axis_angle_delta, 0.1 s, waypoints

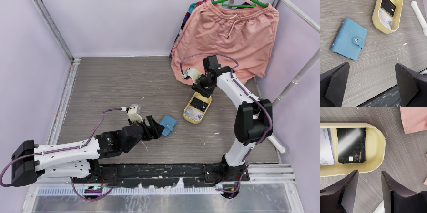R 385 -232 119, 37 20 -91, 85 -47 24, 37. L 172 20 163, 74 -52 -42, -21 -78 58, 69. Camera -175 -11 949, 50 1 -87, -1 -100 -2

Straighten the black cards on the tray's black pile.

right position: -1.5 0.7 1.3; rotation: 0.61 0.79 -0.01 4.6; gripper: 5.8
left position: -0.3 0.2 -0.4; rotation: 0.68 0.66 0.32 1.3; gripper: 7.0
